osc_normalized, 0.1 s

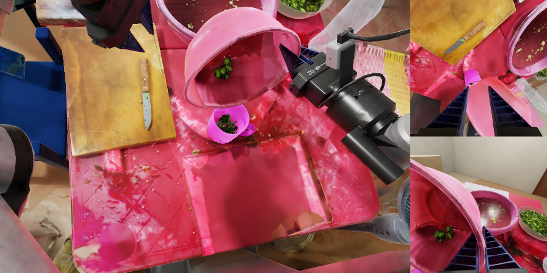R 458 -114 258, 89 39 -24, 43 -89 13, 10. L 470 173 274, 7 -34 -94, 81 -53 25, 36. Camera 166 188 705, 24 -22 -95, -15 -97 18

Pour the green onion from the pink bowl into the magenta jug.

[-0.022, -0.001, 0.010, 0.013, -0.051, 0.001, 1.00, 0.000, 0.000, 0.000, 0.000, 0.000, 0.000, 0.31]
